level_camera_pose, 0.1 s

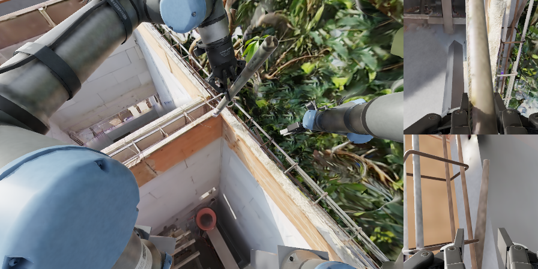R 359 805 459, -78 62 2, 61 76 25, 37. L 69 449 403, 28 90 -34, 85 -6 53, 26. Camera 745, -5 87 50, 100 6 0
R590701365422562502561576525037 L517612351528590466585494553026

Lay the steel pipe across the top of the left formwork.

R583708374420560491558580518037 L500618351517597482585495552000
